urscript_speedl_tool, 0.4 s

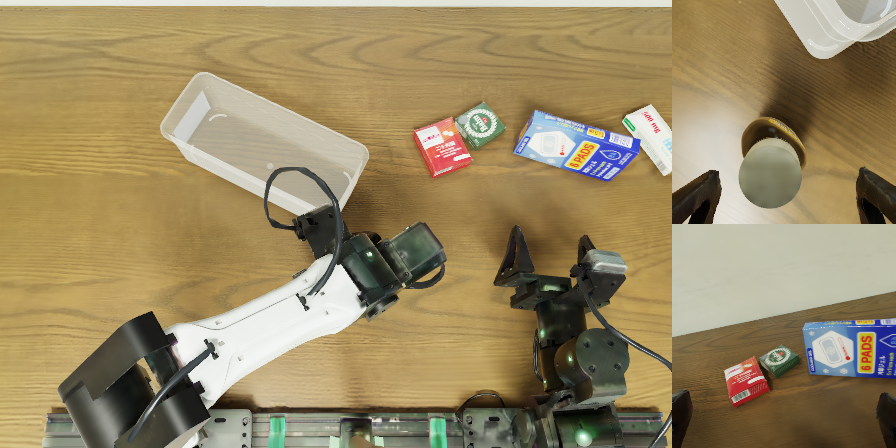R 288 709 216, 5 10 99, 98 21 -7, 95. L 4 786 195, -17 91 37, 87 -3 49, 68. Camera 893, 1 95 32, 100 -1 0

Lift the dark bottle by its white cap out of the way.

speedl(in_tool([0.000, 0.000, 0.000, 0.00, 0.00, 0.00]), a=5) # right
rq_move(0) # right
speedl(in_tool([0.000, -0.001, 0.000, 0.00, 0.00, 0.00]), a=5) # left
rq_move(72) # left
